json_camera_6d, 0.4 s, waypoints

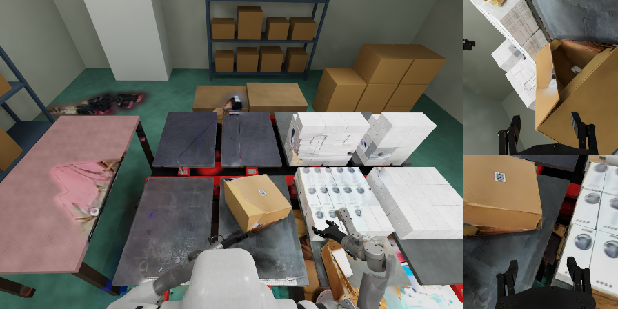R 411 327 974, -35 -14 93, 91 -27 30, 72. L 56 370 996, 76 -23 60, -55 26 79, 72. Camera 1162, 2 -69 -72
{"right": {"position": [0.411, 0.327, 0.974], "rotation": [-0.213, -0.952, -0.218, 0.914, -0.273, 0.300], "gripper": 0.072}, "left": {"position": [0.056, 0.370, 0.996], "rotation": [0.337, 0.939, -0.073, -0.550, 0.259, 0.794], "gripper": 0.072}}

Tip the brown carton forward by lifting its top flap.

{"right": {"position": [0.411, 0.327, 0.974], "rotation": [-0.213, -0.952, -0.218, 0.914, -0.273, 0.300], "gripper": 0.072}, "left": {"position": [0.064, 0.372, 1.003], "rotation": [0.292, 0.950, -0.109, -0.550, 0.260, 0.794], "gripper": 0.072}}
